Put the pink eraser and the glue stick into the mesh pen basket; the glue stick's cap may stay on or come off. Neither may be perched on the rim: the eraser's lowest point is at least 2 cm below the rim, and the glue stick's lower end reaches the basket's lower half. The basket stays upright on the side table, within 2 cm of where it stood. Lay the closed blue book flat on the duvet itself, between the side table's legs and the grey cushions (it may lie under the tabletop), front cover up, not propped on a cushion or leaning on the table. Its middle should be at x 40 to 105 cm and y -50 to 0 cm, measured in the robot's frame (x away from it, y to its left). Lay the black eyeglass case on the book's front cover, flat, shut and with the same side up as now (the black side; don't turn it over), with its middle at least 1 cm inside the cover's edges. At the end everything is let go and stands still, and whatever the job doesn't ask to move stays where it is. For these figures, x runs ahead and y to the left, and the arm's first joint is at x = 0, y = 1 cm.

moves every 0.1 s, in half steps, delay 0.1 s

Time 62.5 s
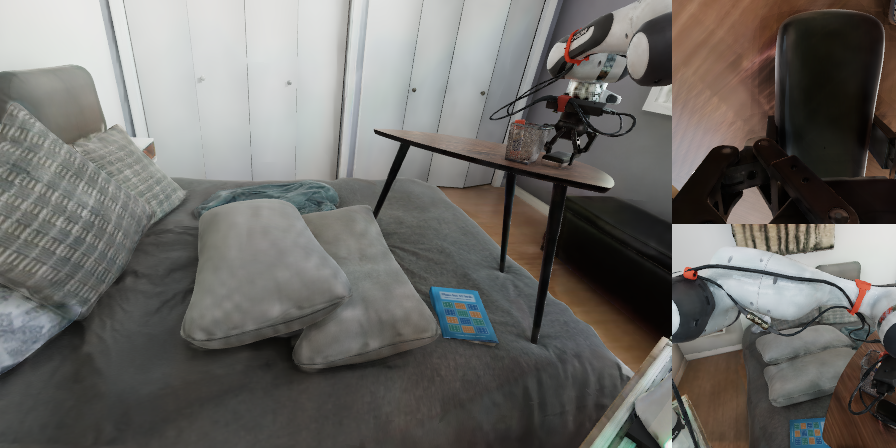C527 R676568504496600497431499573063e644488391

R504502500
hold
hold
hold
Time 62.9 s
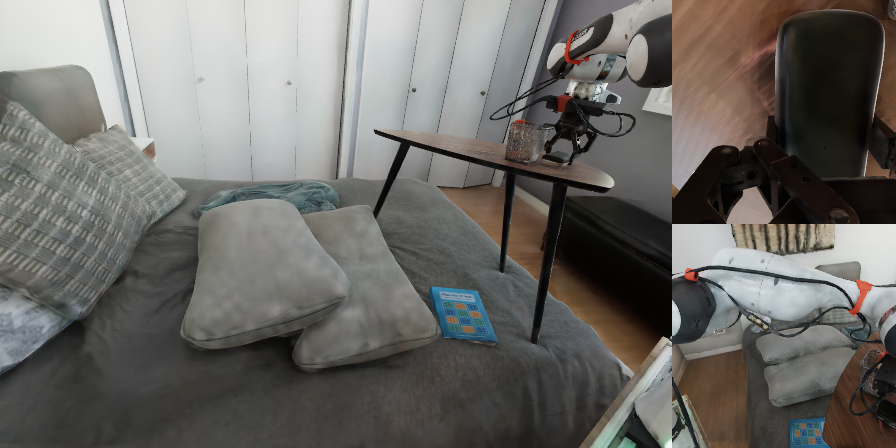C527 R676568505496600498431499573063e644488391

R500502496
R500502496
R500502496
R500502496
R500502496
R500502496
R500502496
R500502496
R500502496
hold
R510484497
R522464496
R541436492
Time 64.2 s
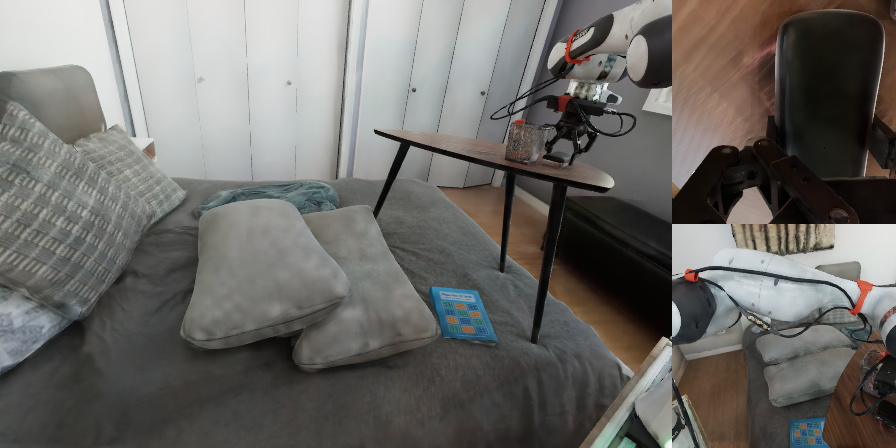C527 R677567504495600496432499573063e645489392

R555410490
R558398472506498497490
R554398454506498497490
R529416425506494497490
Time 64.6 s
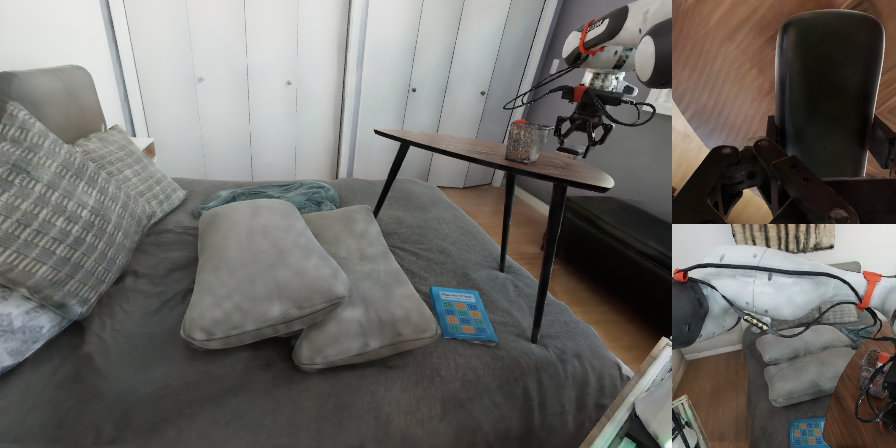C527 R684560502494600496431499573063e648487390

R508432399504490496490
R487452387504488496490
R471466386506486495490
R448476379506482495490
